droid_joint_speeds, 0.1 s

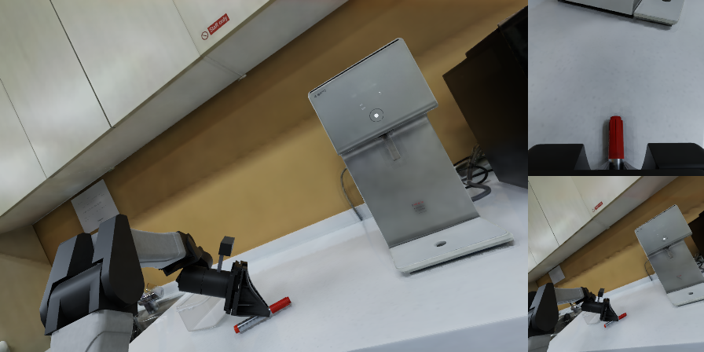R joints 20 125 108 -66 53 80, 452 46 15, 34 -73 -60, -90 -43 1, 14. Camera -49 -292 267, 93 36 4, 34 -83 -45

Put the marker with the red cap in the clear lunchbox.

[0.11, -0.04, 0.49, -0.29, -0.04, -0.34, 1.00]
